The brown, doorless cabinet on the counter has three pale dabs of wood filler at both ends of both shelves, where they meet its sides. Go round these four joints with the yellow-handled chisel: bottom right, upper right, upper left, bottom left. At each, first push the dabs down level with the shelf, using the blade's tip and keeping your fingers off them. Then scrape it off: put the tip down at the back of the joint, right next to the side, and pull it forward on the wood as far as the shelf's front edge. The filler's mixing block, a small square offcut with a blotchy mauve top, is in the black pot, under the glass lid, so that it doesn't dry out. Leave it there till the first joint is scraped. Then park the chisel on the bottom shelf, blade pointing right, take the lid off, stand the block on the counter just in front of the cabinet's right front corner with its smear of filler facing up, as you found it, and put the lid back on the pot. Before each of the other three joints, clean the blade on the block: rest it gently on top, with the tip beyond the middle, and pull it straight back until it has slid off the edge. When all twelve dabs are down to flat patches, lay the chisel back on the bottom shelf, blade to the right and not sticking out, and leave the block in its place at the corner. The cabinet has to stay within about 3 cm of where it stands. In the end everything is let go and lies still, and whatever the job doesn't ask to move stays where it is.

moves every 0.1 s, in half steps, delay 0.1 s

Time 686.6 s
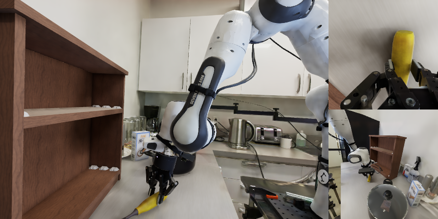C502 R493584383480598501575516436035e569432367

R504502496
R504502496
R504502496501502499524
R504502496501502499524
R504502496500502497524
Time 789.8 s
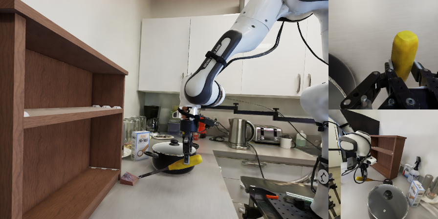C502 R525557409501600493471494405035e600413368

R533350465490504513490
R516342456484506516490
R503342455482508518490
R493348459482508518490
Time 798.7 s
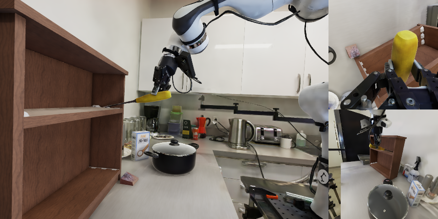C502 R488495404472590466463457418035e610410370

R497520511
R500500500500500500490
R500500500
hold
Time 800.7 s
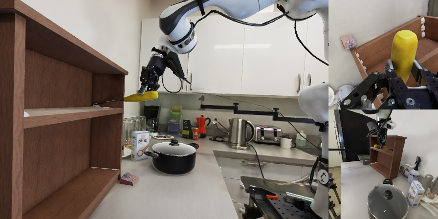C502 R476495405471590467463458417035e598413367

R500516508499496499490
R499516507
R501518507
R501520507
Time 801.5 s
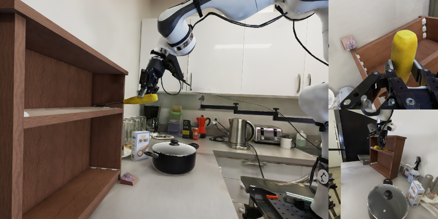C502 R475498405471590467463457417035e596414367

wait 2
R499494507504500501490
R497488514507500501490
R494484506501496504490
R494486497496492507490
R497494500497494503490
R497504506500498500490
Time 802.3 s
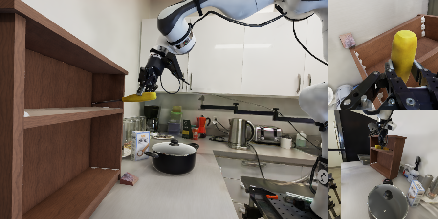C502 R474496404470589466464457417035e596414367

R499510510
R499514507
R499516507
R497518506501498499490
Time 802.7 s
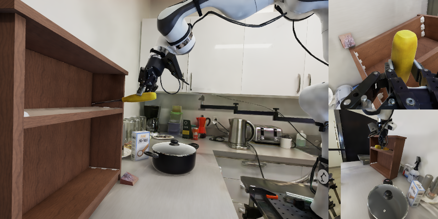C502 R474496405470589466464457417035e595414367

R497518506
R497518506
R497518506501498499490
R496518507
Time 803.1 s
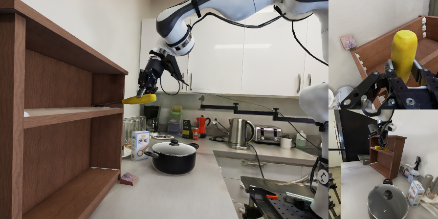C502 R474498405471590466463457417035e594415366

R500500500500500500490
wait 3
R511506497
R523510494
R535512493
R550510493
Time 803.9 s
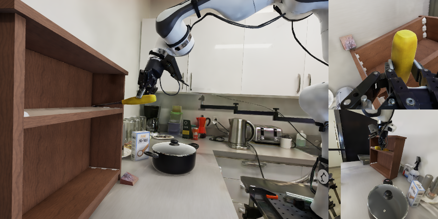C502 R474499404472590466463457417035e595414367

R562510492
R569508490
R574506486
R574504483
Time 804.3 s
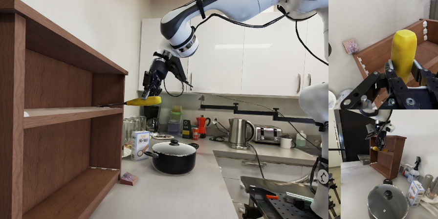C502 R481500405472590466463458418035e600412368

R576504480
R576504480
R578506479
R578506479
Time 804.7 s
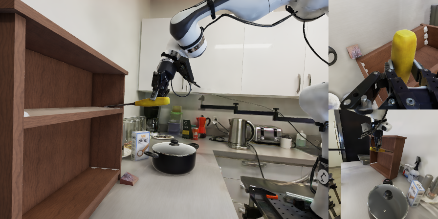C502 R489500404473590466463458417035e610410370

R578506479
R578506479
R579504480
R581504482
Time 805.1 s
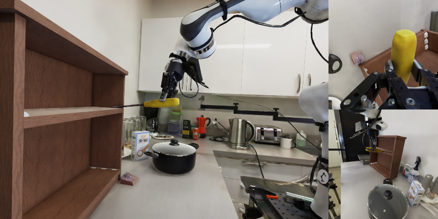C502 R498500403473590466463458417035e620409372

R582504483
R582504483
R588514472
R592524459
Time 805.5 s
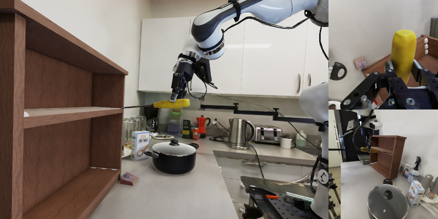C502 R508500402473590466462458418035e631409374

R585528455
R571550463507496501490
R558568476510494499490
R547580487513494496490
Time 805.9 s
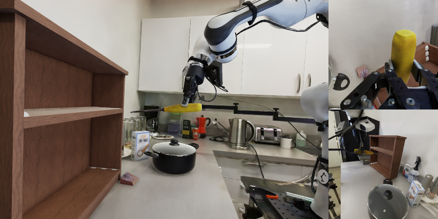C502 R518506397474591467463459417035e640410374

R530590501516492493490
R516596516520490492490
R504598527521488490490
R494604534523486489490
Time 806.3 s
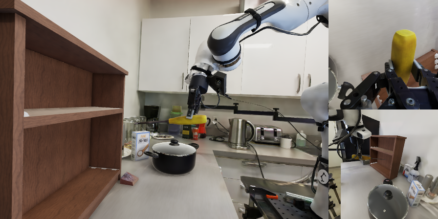C502 R522517398479594472463466414035e637410374

R491608537523486489490
R489608537523486489490
R487608538521484487490
R486606540521484487490
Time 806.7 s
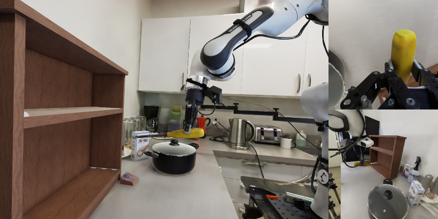C502 R521532402486597480465477409035e624409372

R484600541520486489490
R479600541518488490490
R476600538516488490490
R479580533513490493490
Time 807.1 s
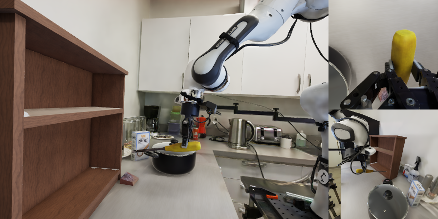C502 R519546406492599487468485407035e608411369

R475580528511490494490
R470578524508492497490
R475560517506492500490
R476560518506494500490
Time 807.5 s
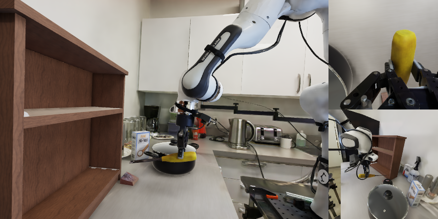C502 R516556408495599490469489406035e595415367

R480556520504494501490
R484544518504494501490e453526507
R490534518503494500490
R494522517
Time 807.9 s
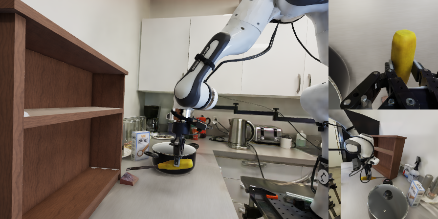C502 R514563408496600491469491405035e587418366

R497516514
R499514513
R500514508500496500490
R500516508
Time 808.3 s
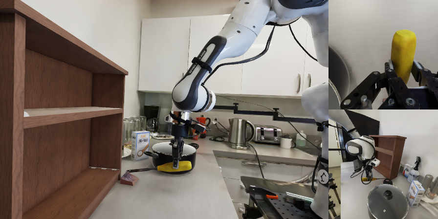C502 R513564409497600491469491405035e585420366

R500516508
R500516508
R501516507
R501516507500494500490
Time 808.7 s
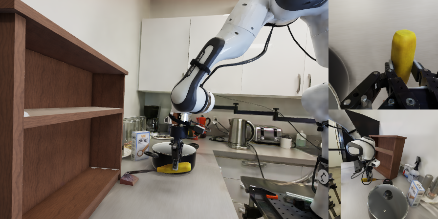C502 R513566409497600491469491405035e584420366

R501516507
R500516508501496499490
R500500500500500500490
R500500500
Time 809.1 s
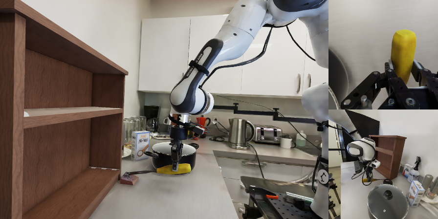C502 R513567409498600491470491405035e583421366

hold
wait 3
R511502497
R518506496
R531508492
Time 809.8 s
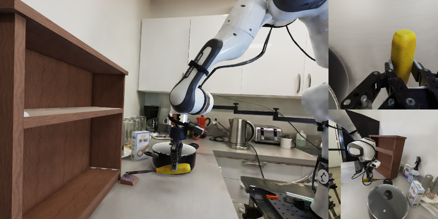C502 R512567409497600491469491405035e582421366

R541510490
R550512487
R557512486
R558512484
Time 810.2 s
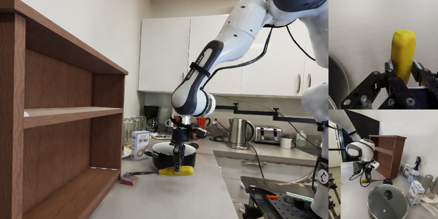C502 R517569409499600491468491406035e583421366

R558510482
R557502480501496504490
R554496480500496506490
R554490480500496506490
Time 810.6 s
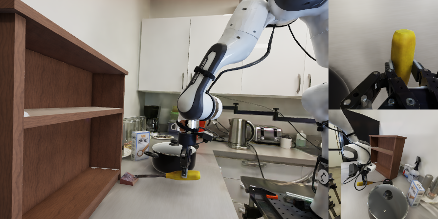C502 R524572407500600491467491406035e584420366

R552486479500496506490
R552444479500494506490
R554404477500494506490
R541372456499494507490
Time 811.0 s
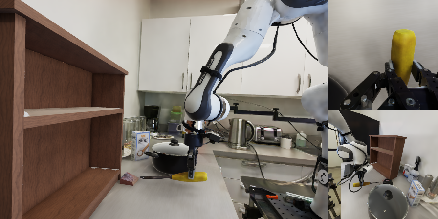C502 R530570407501600493469493405035e592416367

R530354422493494510490
R513358388489492511490
R500368373486490511490
R493378368487488510490
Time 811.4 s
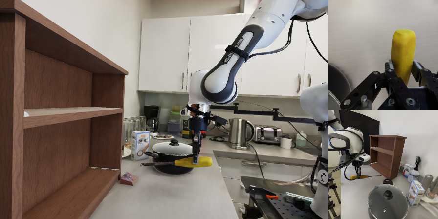C502 R530551396498600491472491405035e612410369

R489386373489486508490
R487392377492486506490
R487394383493486504490
R486394387493486504490
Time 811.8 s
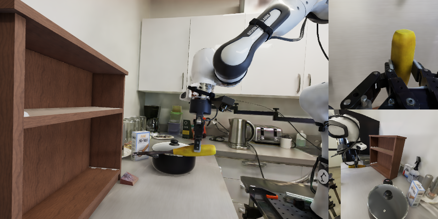C502 R526537380496599485477484404035e627408370

R483392393493486504490
R479392394493488504490
R477392393493488504490
R476392391492488503490
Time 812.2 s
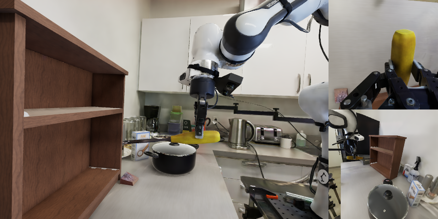C502 R522522363494598482484481403035e635409371

R475394390492488503490
R473394391492488503490
R473396391493488501490
R472398393493488501490
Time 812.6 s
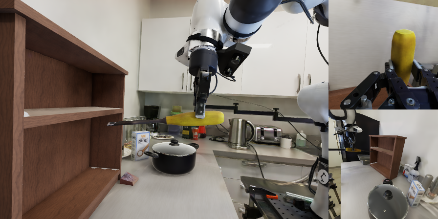C502 R518507346493597477490477403035e637409371

R469398393493488501490
R456420405494490500490
R442444419496490499490
R443472443499492499490
